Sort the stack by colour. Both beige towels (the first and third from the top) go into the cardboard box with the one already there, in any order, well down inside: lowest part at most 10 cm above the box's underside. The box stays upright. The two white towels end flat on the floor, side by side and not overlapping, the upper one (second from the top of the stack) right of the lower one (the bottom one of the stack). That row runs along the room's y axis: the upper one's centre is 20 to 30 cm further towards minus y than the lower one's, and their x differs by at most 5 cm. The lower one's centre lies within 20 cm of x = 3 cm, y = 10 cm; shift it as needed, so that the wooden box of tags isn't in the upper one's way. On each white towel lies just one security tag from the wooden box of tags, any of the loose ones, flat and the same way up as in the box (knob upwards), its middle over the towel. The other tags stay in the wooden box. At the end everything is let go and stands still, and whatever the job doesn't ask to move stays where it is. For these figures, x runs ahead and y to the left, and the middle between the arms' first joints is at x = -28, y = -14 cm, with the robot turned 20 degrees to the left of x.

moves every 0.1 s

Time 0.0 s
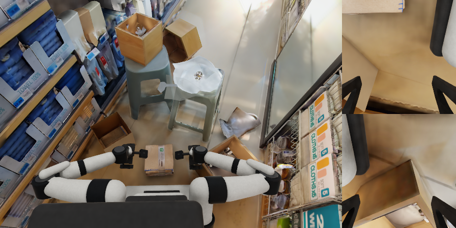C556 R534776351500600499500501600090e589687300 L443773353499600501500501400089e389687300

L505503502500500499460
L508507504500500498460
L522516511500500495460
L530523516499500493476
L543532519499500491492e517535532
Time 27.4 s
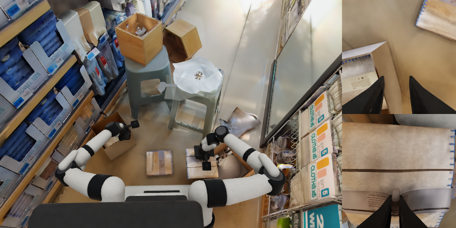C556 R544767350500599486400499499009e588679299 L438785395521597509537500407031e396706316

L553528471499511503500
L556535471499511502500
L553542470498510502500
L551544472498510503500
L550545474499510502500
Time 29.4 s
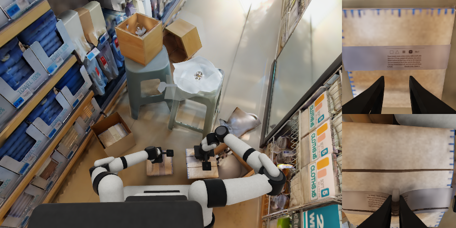C556 R544767350500599486400499499009e588679299 L483822371515599501505500400031e419731324

hold
hold
L499506500
L499512500
L501516500
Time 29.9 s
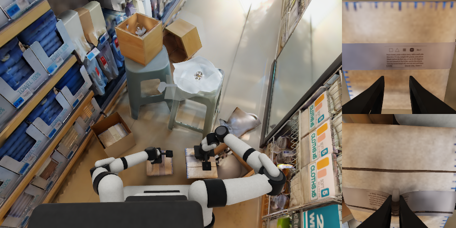C556 R544767350500599486400499499009e588679299 L481826371513599501506500400031e420732323

L504516501
L504512501
L503508502
L504505503500500499468
L504504502500500499468
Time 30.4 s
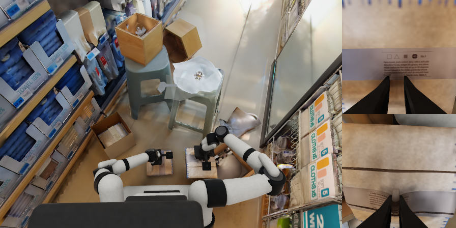C556 R544767350500599486400499499009e588679299 L481831371513599501505500400013e422735323

L504502500500501499482
L503502498500501499491
L503501499500501498491
L503501499500500498491
L503501498
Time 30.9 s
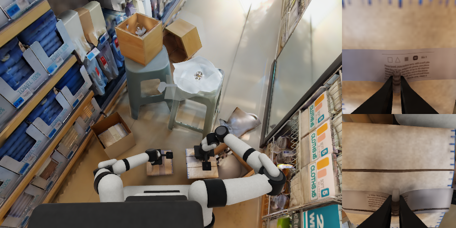C556 R544767350500599486400499499009e588679299 L482832372513599501505500400009e422735323

L504501498
L504501498
L504501498
L503501498
L503501498
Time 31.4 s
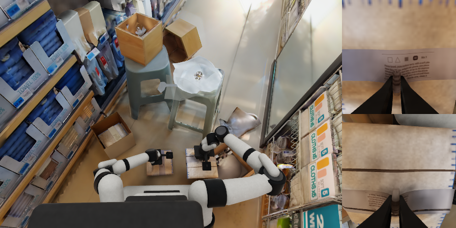C556 R544767350500599486400499499009e588679299 L482832372513599501505500400009e422735323

L503501498
L503501498
R497498501 L503495498
R493496502 L502489498
R483494503 L493479501500501499491
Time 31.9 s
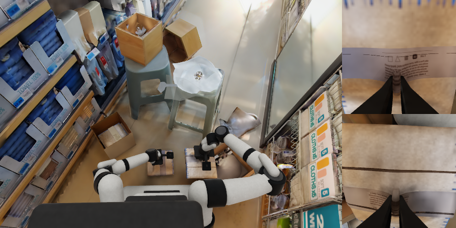C556 R544766350500599485400500500009e588679300 L483829371515599501505501400009e420734322

R475492505 L480473503
R461493507 L460475508500501501491
R455497506 L449479508499502501491
R451507506 L448494507
R451515506 L454504507500502500491
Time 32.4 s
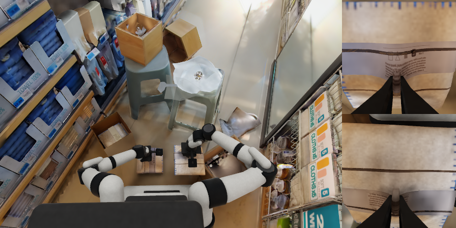C556 R525766354499599487400499501009e584684308 L464822374514599501501501400009e409724320

R459531504 L469512504
R467545502 L480515501
R480559500 L492511500
R484564498 L499506501
R490568496 L502502502
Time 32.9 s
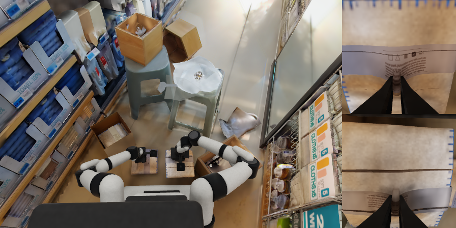C556 R514791357500599487400500500009e577701319 L456828374513599500501500400009e407725318

R493568495 L501500502
R494563495 L503498502
R494557495 L503498502
R494546497 L503498502
R494538498 L503498502
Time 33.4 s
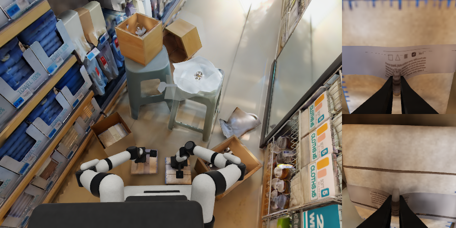C556 R514820355501599486400501500009e571719321 L456828374514599500501500400009e407725318

R493525500 L502498502
R493517500 L501499501
R494509500
R496506500
R497502500
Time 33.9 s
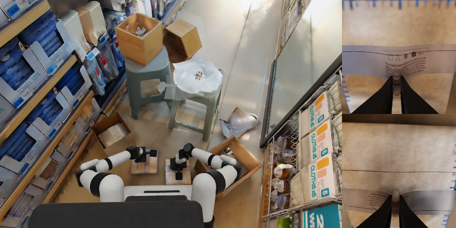C556 R513826355501599486400501500009e568724321 L456828374514599500501500400009e407725318

R497501500
R497500500
R497500500
R497500500
R496500500
R497500500
R498500500
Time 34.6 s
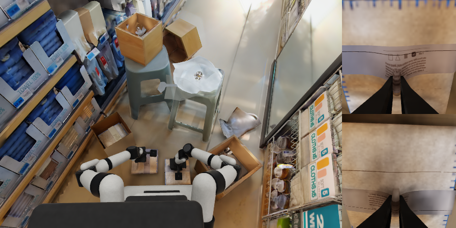C556 R513827355500599486400500500009e567724321 L456828374514599500501500400009e407725318

hold
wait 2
R500500500500500500520 L500499500500500500521
R500499501500500500520 L500499500500500500521
R500495500500501500517 L498494499500500500520
R501491500 L497489499500500500506
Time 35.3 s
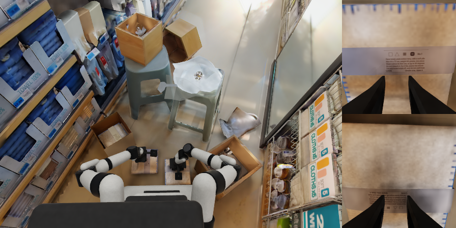C556 R512826355499599486400499499028e569723321 L458826374515599501500501400030e406724318

R506477500501505500500 L489475496500499501500
R515464504502509500500 L477466494499497503500
R530451507503516500500 L462458490499496504500
R539445507503522500500 L453456486499496505500
R548441506504527500500 L444458483499495506500
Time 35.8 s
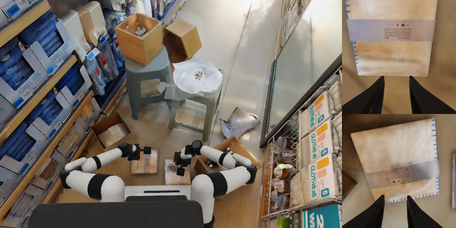C556 R519804357491599491403493524028e580707314 L446807371513599501503501400031e396709312

R551441506505529500500 L441461482499494506500
R556446505505529500500 L440462480499494506500
R558451506505528500500 L442461479499494505500
R565462505504526499500 L444460481499494505500
R569470505504523500500 L444461481499494505500
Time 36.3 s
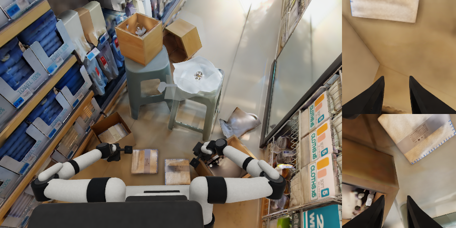C556 R546781360488599504424488564028e590684295 L419788363504600501512501401031e387687297

R572483506504521500500 L451466482499495504500
R576492507504519499500 L457470483499496503500
R567511505503516499500 L472480487499497502500
R556526504501513500500 L482487491499497502500
R535549500499508500500 L494495493
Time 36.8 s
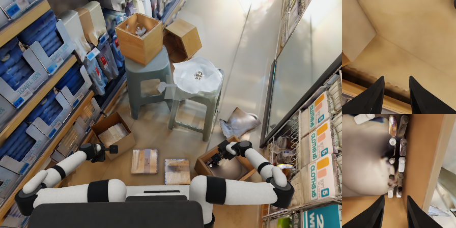C556 R580784364492599513445485582028e591681290 L403777358499600501518501402031e386676286

R516563501499505501500 L500499495
R498565501 L500500496
R493561501 L500500496
R493542501 L500500496
R494527501 L500500496
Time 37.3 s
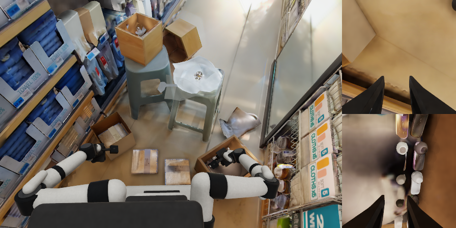C556 R580811365491599512447485583028e591698299 L403777357500600501518501402031e386675286

R498511502 L499500497
R502502503
R501499501
R501500501
R502500501
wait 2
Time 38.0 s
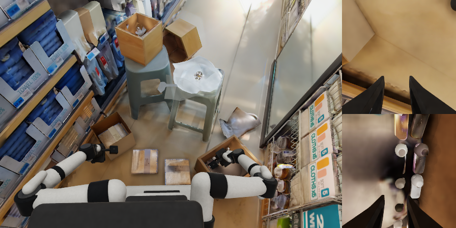C556 R580813365491599513447485584028e590700300 L403777357500600500518500402031e386675285

hold
R499502502
R498505503
R497512505
R496517504
R496519501
R497517499
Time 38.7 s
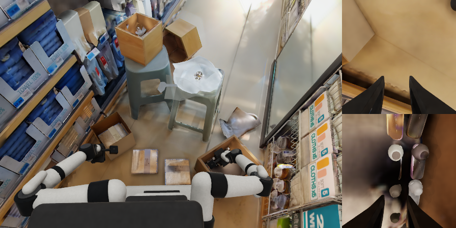C556 R580819368492599513447484584028e589705302 L403777357500600500518500402031e386675285

R499513499
R499509499
R498505499500500500481
R499502499500500500481
R499501499500500500491
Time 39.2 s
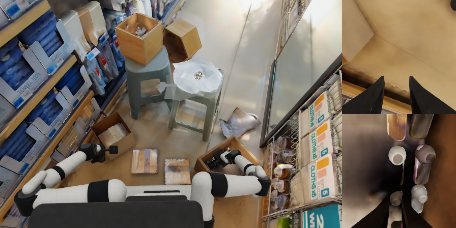C556 R580822368492599513448484584015e588707303 L403777357500600500518500402031e386675285

R499501498500500500494
R499501498500500500494
R500501498500500500494
hold
R499501498
hold
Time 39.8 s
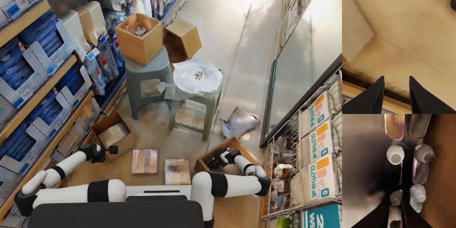C556 R580821368492599514448484584015e589707303 L403777357500600500518500402031e386675285

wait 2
R499499500
R499497500
R500491500
R502487499
R505473498
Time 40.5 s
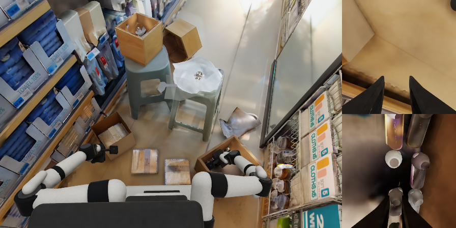C556 R577819367490599514447483583015e589704301 L403777357500600500518500402031e386675285

R506460501
R507444502
R507435499
R495436499
R484441501500501498490
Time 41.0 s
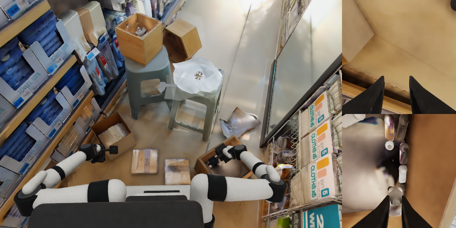C556 R576793365491599514447484583015e591687294 L403777357500600500518500402031e386675285

R463458502499500499490
R449470505499500499490
R436485505498500499490
R430494507
R427500507498499500490
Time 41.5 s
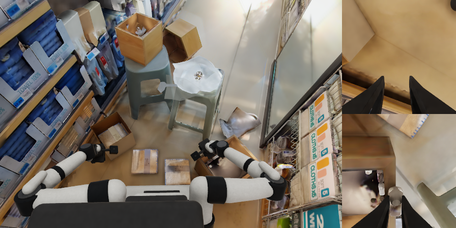C556 R548784368494599513449486585015e589685297 L403777357500600500518500402031e386675285

R428503506
R428507507498498500490
R429511506
R430518504498499500490
R432525500497499499490
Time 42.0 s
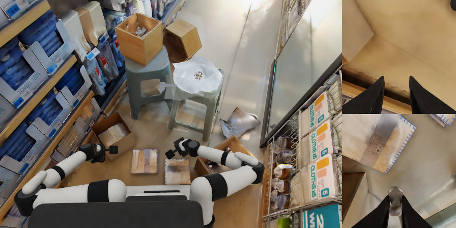C556 R514789372494599511448487585015e580701315 L403777357500600500518500402031e386675285

R433530500497499499490
R433531501497499500490
R434533500497499500490
R435534498497498499500
R435534498497498499500
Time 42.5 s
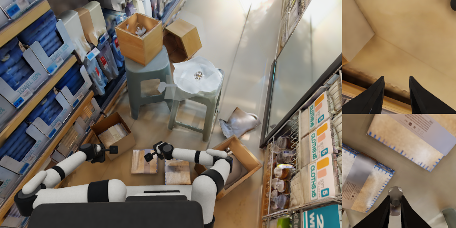C556 R483806373496600508448491585013e556721328 L403777357500600500518500402031e386675285

R434533499
R437532499498499500504
R439531498
R452528498498499500500
R463524498
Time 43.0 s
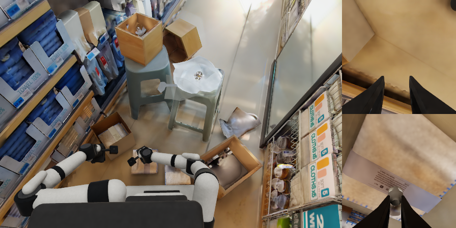C556 R458823373498600505447495585013e529734330 L403777357500600500518500402031e386675285

R479517501
R490514500
R496509501
R500506502
R499502502
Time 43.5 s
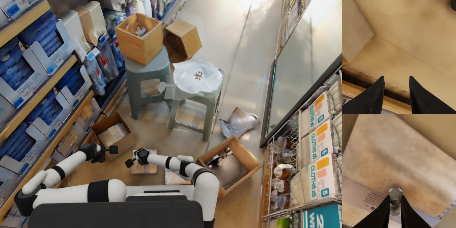C556 R454829373498600505447495585013e522737329 L403777357500600500518500402031e386675285

R499500502
R499499502
R499499502
R499499502
hold
